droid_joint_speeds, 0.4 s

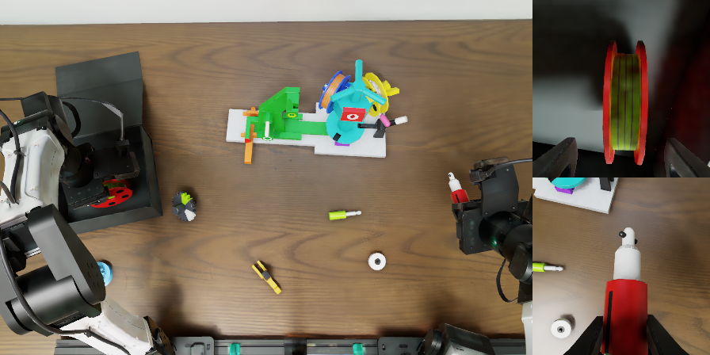R joints -16 52 50 -56 -17 -22, 233 -269 212, 56 12 -82, 19 -98 -1, 23. L joints 22 105 76 -59 0 91, 309 384 92, 1 1 -100, -92 -38 -1, 51. Camera 42 40 915, 33 2 -94, 0 -100 -2

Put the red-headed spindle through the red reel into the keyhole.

[0.00, 0.00, 0.00, 0.00, 0.00, 0.00, 1.00, 0.00, 0.01, -0.02, 0.04, 0.00, 0.00, 0.44]
